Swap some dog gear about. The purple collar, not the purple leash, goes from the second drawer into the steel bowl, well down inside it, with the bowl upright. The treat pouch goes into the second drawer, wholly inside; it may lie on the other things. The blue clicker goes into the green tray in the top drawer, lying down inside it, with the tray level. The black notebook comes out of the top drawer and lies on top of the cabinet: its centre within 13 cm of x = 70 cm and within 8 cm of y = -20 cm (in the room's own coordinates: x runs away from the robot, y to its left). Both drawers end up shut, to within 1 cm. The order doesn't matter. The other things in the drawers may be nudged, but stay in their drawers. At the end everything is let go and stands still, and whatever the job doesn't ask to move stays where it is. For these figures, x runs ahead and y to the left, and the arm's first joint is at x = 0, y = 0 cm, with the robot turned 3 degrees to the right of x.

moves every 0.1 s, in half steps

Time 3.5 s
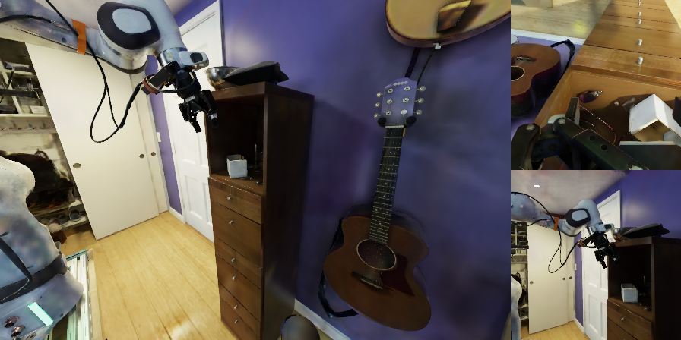C517 R459509384533594511421521558087e343455303

R503530503507500505460
R506560506511502510460
R509586512518502515460
R509576512516502514465
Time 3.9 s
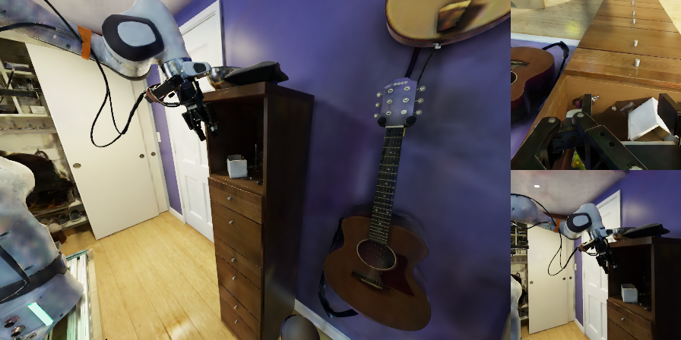C517 R460517384529595514422515560059e344455304

R508578513518500515475
R507578517521500514485
R506586519522500516495
R503570516519500513500
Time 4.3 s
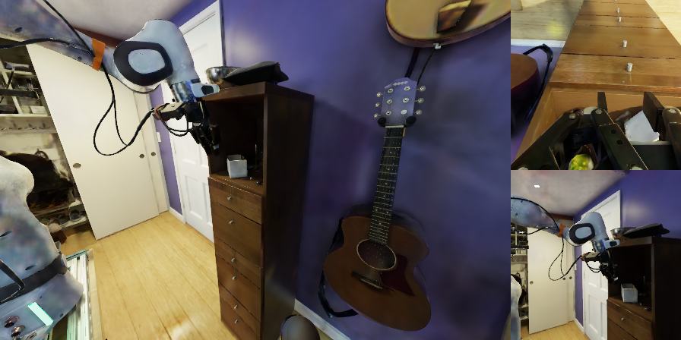C517 R461529386522595521422504563039e348454304

R505572515519500513500
R507576517521500514500
R508586518522500514500
R507570515519498513500
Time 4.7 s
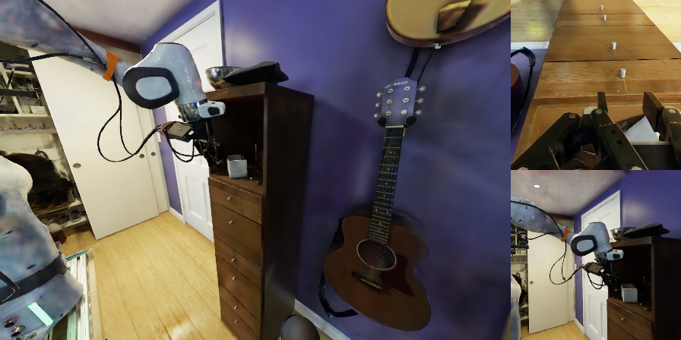C517 R462541387516594530423493564039e353453306

R507574515519500513500
R508576518519500513500
R510584519522500514500
R512570515517500511500
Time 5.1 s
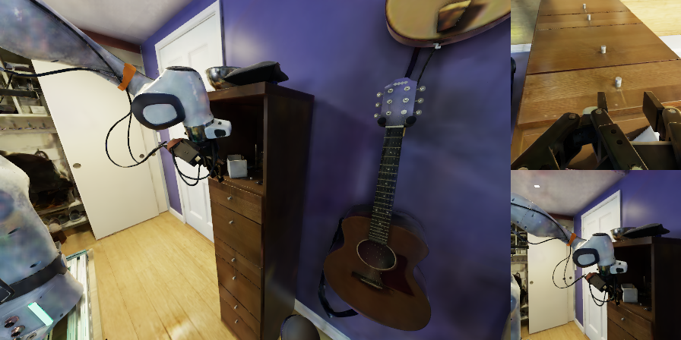C517 R462553389509592538425481563039e360452309

R514574514517500512500
R514578515517500512500
R515586518521502514500
R517572512516502510500
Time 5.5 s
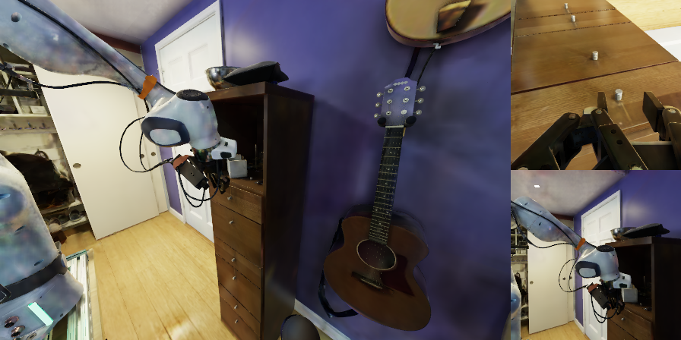C517 R463565391502589546427469561039e368452315

R519576511514502509500
R522578514516502510500
R526584518519502511500
R527568514514500509500
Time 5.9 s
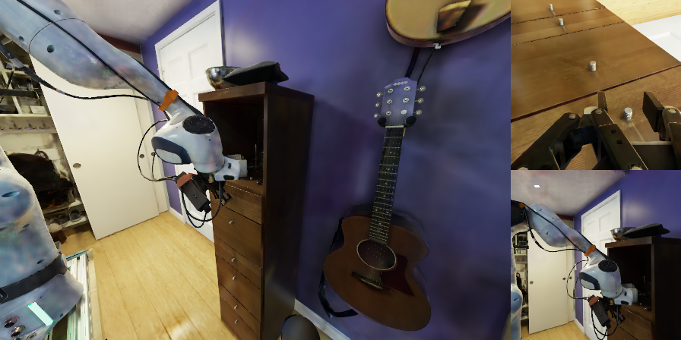C517 R463577391497584554431459560039e375453324

R530572517512500508500
R530574523514500509500
R528582527517500512500
R529568519514498509500
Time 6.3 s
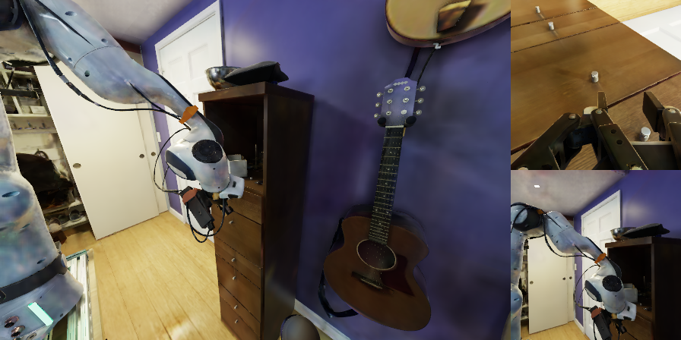C517 R463588394492580560435451558039e383456337

R532572524511498506500
R531572537509500503500
R525574547509500503500
R522578557506498502500
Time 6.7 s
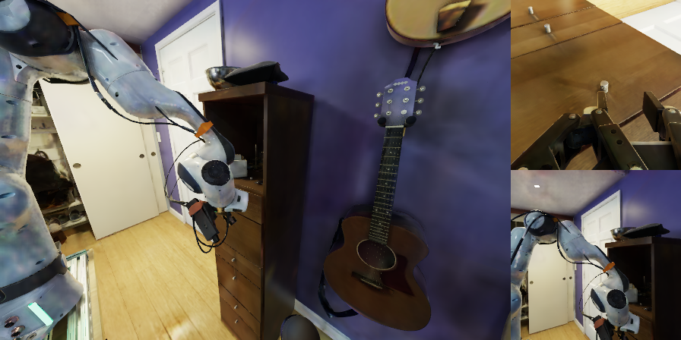C517 R465599398490577563437446556039e390462348

R521574559
R522566557
R522548546
R520536539
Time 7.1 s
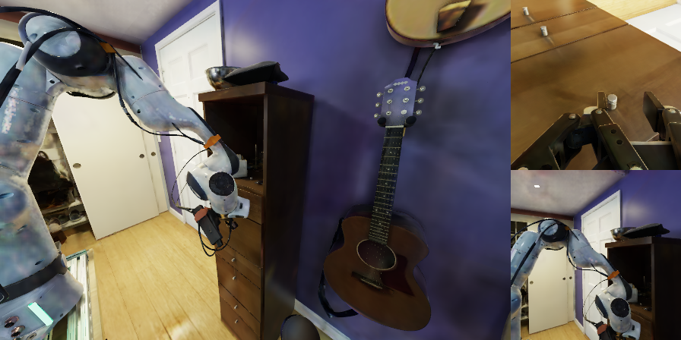C517 R465609405489578562437446556039e395468357

R519528535505500498500
R516522531507502498500
R516518527507502498500
R515516524
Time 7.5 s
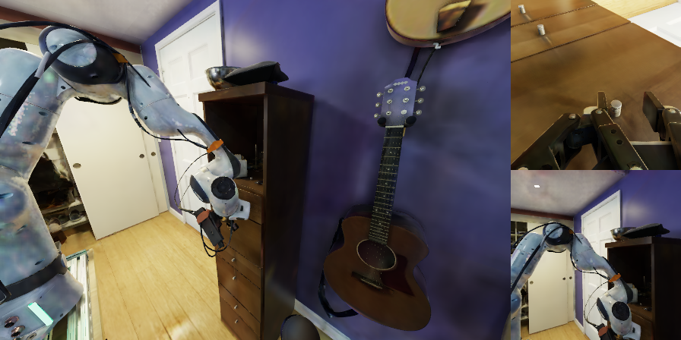C517 R465612408489577563437446556039e397471361

R516510521
R514510520
R514510520
R513512522
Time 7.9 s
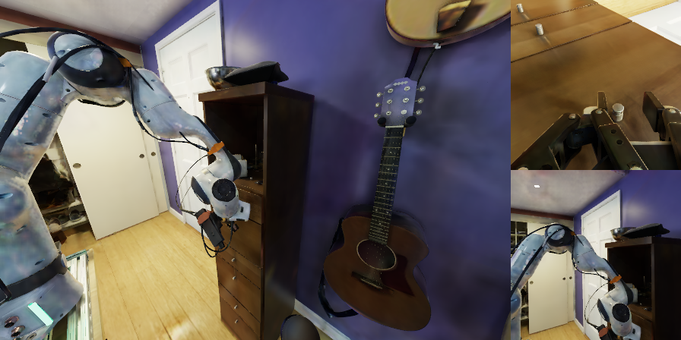C517 R465614410489577563437445556039e398473362

R512510519
R514506515
R515502512
R516498510
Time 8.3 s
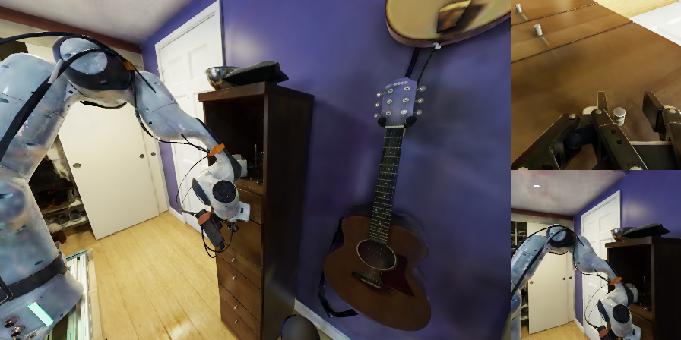C517 R465616411489577563437445555039e398474363

R516498510
R513498507
R507500505
hold
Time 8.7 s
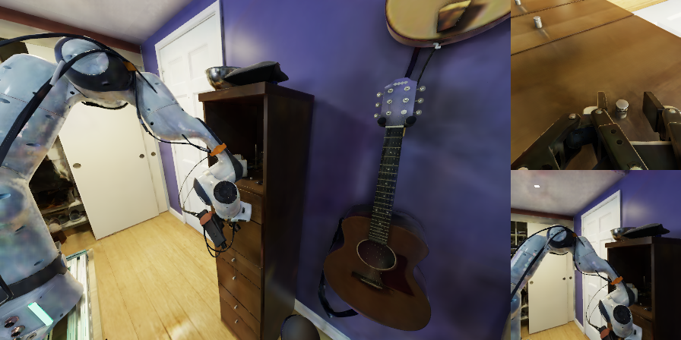C517 R467615411490576564437445555039e399474363

hold
hold
hold
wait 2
R498498499500500500461
